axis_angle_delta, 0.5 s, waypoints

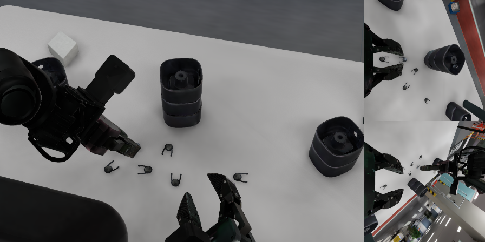R 417 -74 116, 83 44 -33, 55 -61 57, 48. L 518 89 43, 43 -26 -87, -52 -85 0, 26. Camera -13 -144 951, 55 13 -83, 23 -97 0

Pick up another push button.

right position: -5.4 -1.6 -1.1; rotation: -0.57 -0.58 0.58 9.8; gripper: 3.4
left position: 0.0 0.1 0.0; rotation: 0.45 0.33 0.83 0.1; gripper: 2.7
